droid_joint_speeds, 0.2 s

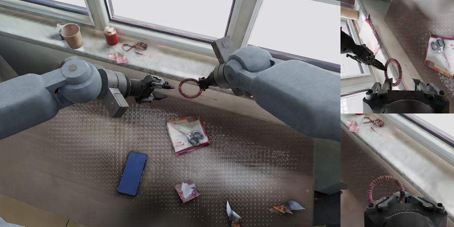R joints -112 -79 70 83 135 -30 -2, 618 53 248, 37 38 -85, 71 -71 0, 9. L joints 131 19 -102 -114 -6 -2 37, 534 139 279, 54 -54 -64, -47 44 -77, 39. Camera 123 1 916, 46 15 -87, 31 -95 0

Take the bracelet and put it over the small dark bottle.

[0.00, 0.00, 0.00, 0.00, 0.00, 0.00, 0.00, 1.00, 0.00, 0.06, 0.00, 0.05, 0.04, -0.08, 0.00, 0.63]
